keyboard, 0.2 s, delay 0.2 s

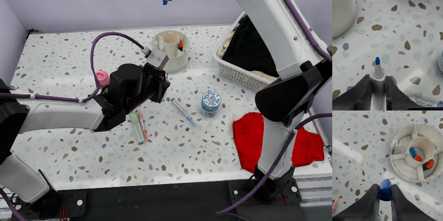R -4 344 555, -47 54 69, 82 -1 57, 12. L -7 576 457, 59 26 77, 80 -4 -60, 11. Camera 718, -1 85 52, 100 1 0

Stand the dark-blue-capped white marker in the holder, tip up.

R> d2 f47 w33 k2 e2 l1 x12 L> d3 r13 w23 i2 q4 l2 x11
